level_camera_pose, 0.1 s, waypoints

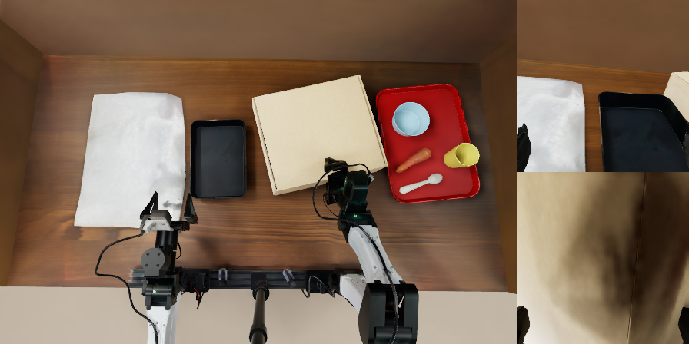R 224 980 182, -17 71 69, 16 71 -69, 94. L -242 872 91, 5 8 100, 99 -12 -4, 95. Camera 1056, 0 98 18, 100 0 0
R556745295483571569516571431094 L439718273505508600599488496095

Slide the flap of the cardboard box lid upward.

R556737300484572568516570430095 L440718273505508600599488496095
